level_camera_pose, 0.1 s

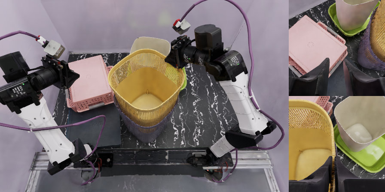R 81 517 480, -66 41 62, 71 10 69, 5. L -271 512 407, 47 39 79, 86 1 -52, 26. Camera 951, -2 86 51, 100 2 0
R520629370434541562571510569005 L432628352547539579586501448026

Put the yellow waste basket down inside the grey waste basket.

R517636371430537562568507573000
